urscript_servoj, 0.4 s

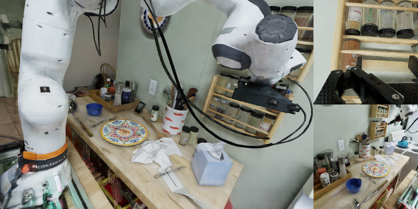R joints -6 8 -39 -106 73 133 -97, 612 -401 404, 84 7 -54, -13 99 -7, 76. Camera -77 -514 521, 69 62 -37, 71 -68 18
servoj([-0.0965, 0.1445, -0.6822, -1.8435, 1.2734, 2.3247, -1.6922])
rq_move(36)

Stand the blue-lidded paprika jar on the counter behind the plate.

servoj([-0.2215, 0.3119, -0.6623, -1.6219, 1.5709, 2.1774, -1.7328])
rq_move(35)
